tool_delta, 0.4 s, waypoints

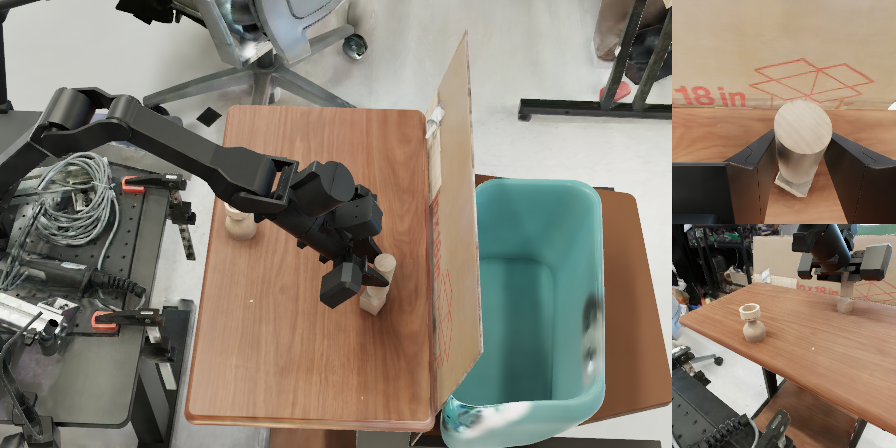R 69 1116 743, 74 65 -15, -9 -12 -99, 27. Camera 1195, 0 80 60, 100 0 0

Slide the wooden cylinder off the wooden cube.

R510458502505501496494
